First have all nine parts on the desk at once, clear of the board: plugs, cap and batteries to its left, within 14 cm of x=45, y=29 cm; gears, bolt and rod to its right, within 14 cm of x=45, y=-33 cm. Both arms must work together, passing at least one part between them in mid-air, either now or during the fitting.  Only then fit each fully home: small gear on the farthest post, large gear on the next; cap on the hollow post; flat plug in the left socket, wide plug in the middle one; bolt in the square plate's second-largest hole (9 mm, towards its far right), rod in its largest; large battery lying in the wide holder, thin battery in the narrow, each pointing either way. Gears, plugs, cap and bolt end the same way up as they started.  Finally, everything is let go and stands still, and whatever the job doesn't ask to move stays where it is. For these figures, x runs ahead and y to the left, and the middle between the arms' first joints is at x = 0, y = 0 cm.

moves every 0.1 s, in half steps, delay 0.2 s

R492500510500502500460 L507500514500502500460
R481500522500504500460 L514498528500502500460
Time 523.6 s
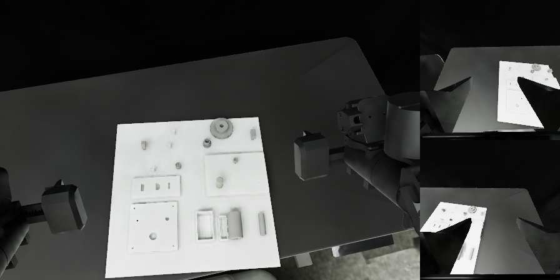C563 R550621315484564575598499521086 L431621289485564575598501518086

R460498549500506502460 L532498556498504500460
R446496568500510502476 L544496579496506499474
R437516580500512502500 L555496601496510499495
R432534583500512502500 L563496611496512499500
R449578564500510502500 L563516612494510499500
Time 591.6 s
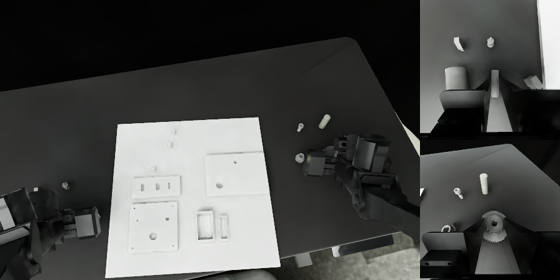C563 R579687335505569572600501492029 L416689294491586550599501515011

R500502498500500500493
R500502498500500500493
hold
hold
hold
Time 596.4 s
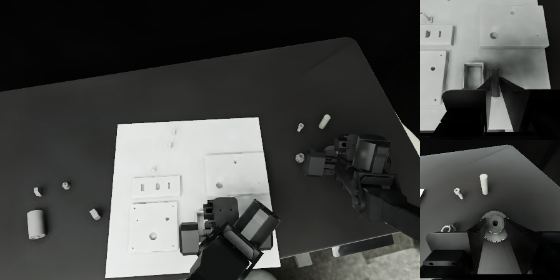C563 R579687335505569572600501492029 L507687289496587550600501507011

hold
hold
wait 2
R498484502 L500500500500500500514
R494472501 L500500500500500500511
R465454502502492500490 L500500500500500500510
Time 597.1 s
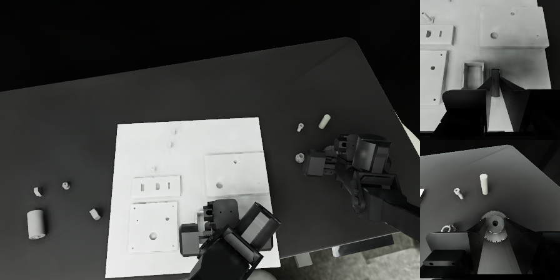C563 R579687335505569572600501492029 L507687289496586550600501507011

R436446502502486500490
R401454504504480501504 L498484500
R384466507506476501500 L498470500
R372482506506474501500 L465456500502492500500
R372488506506474501500 L434452502502484500500
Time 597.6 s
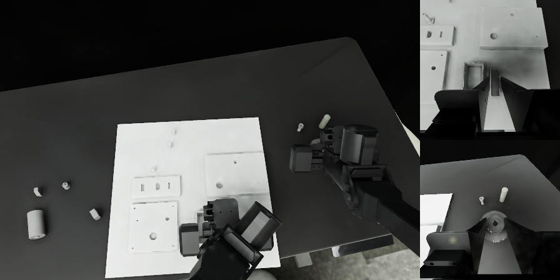C563 R561677336496568573600500505029 L507684289496586550600501507021

R372494506503474503500 L399468502502474502505
R372496506503474503500 L380482504503470503505
R372494506506474501500 L372494504503470503500
R370496506506472501500 L372496504506470501500
R371494508505472503500 L372500502505468503500
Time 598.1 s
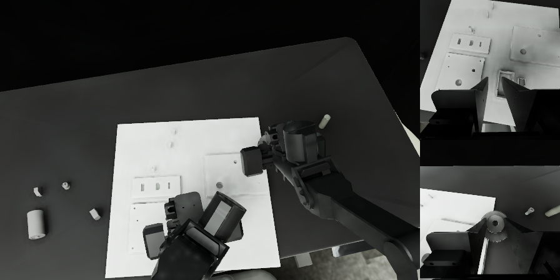C563 R529676337478565572596501528029 L483677289484585550596501528025

R374494507506474501500 L372500502503468503500
R372494504506474501500 L370500504503468503500
R370496504506472501500 L370502504503468503500
R374494507505474503500 L385508503506472501500
R372496504503474503500 L399514504506476501500
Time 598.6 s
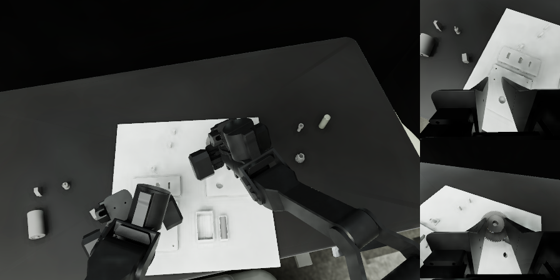C563 R498676339461562568587501549029 L451677291469583547585502553025

R392498505504478501500 L432514503502484500500
R413502503504480501500 L452510502502488500500
R450510503504488501500 L480506500
R475518503 L494502501
R491512502
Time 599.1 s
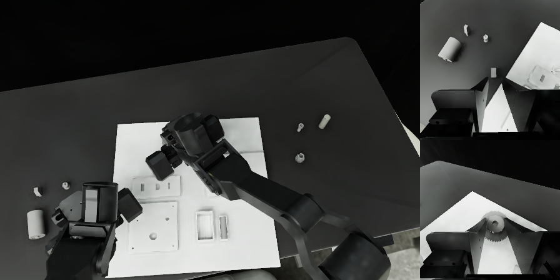C563 R474677339448560561576500564029 L435680291462582544576500565025

R496504499
R498496502
hold
R498496500
R498496500
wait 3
R502504500
R500504500
R502508500
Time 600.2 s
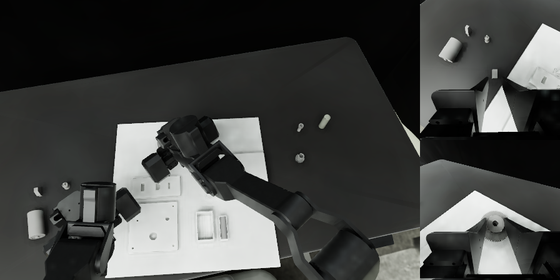C563 R473679340448560561576500565029 L435680291463582544577500564025

R502508502
R500510500
R500508500
R500508500
R500508500
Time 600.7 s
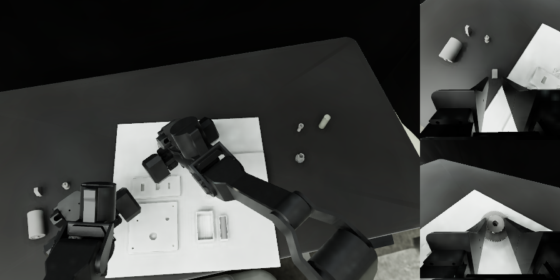C563 R473680340448559561576500565029 L435680291463582544577500564025

R500508502496500499500
R498506502495500497500
R497508503494500492500
R497510503490500492500
R497512503490500492500
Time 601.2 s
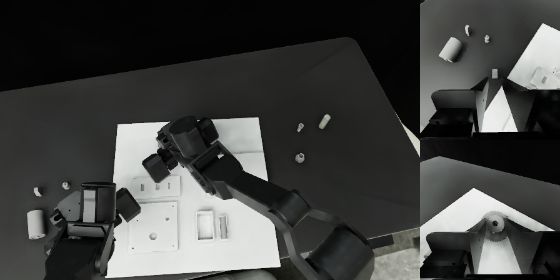C563 R473682340449562560576500565029 L435680291463582544577500564025

R498512502490500492500
R498516500493500494500
R498514502
R498512500
hold
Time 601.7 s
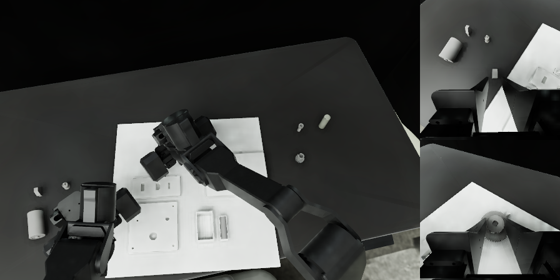C563 R472685341453569556576500565029 L435680291463582544577500564025

hold
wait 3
R502500500500500500514
R500500500500500500514
R500498500500500500509
hold
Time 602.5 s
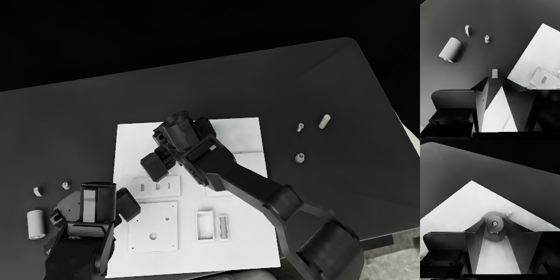C563 R472685341453569555576500565045 L435680291463582544577500564025

R502488500 L494508509
R502474498 L488520518500502500500
R534462495500506500500 L487528520
R568458491502514500500 L489532520
R603476486500520500489 L491526512
